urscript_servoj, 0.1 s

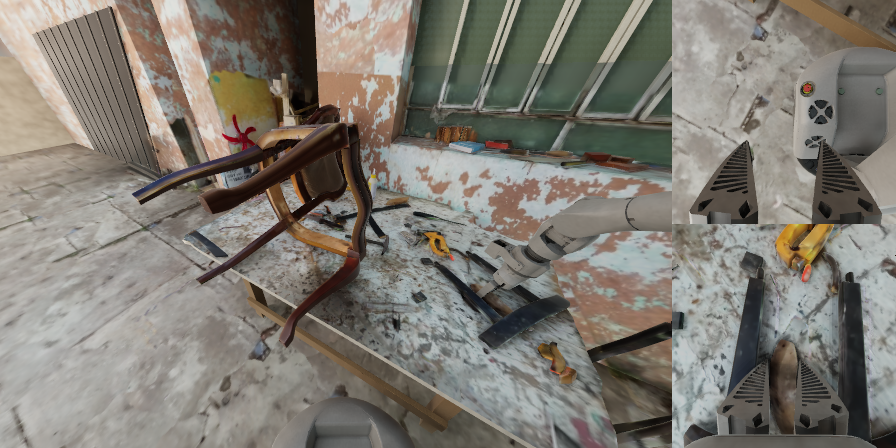R joints 59 -65 -150 -76 81 -36 22, 505 -512 18, 19 5 -98, 39 -92 3, 52. L joints 111 8 -11 -115 -4 49 -11, -2 331 -242, 9 0 -100, 0 -100 0, 119. Base. Camera 53 25 653, 81 0 -58, -1 -100 0
servoj([1.0335, -1.1415, -2.6127, -1.3267, 1.4220, -0.6240, 0.3912]) # right
rq_move(146) # right
servoj([1.9360, 0.1357, -0.1967, -2.0025, -0.0614, 0.8626, -0.1882]) # left
rq_move(3) # left
set_base([0.000, 0.000, 0.0000])

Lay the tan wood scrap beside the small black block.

rq_move(233) # right
